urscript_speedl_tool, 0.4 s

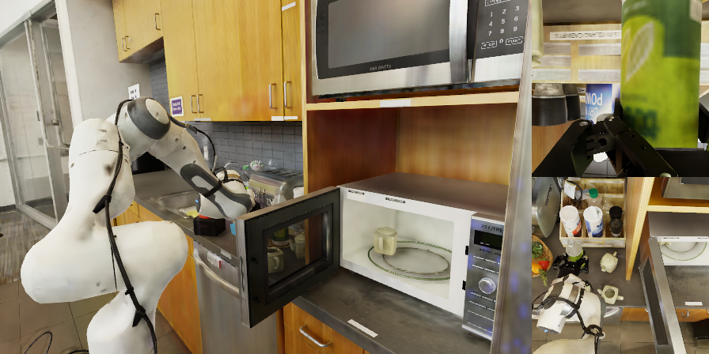R 45 390 1227, 82 31 48, -50 0 87, 61. Camera 504, -1 19 98, 100 4 0

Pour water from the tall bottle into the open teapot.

speedl(in_tool([-0.079, -0.001, -0.105, -0.08, 0.18, -0.03]), a=5)
rq_move(192)
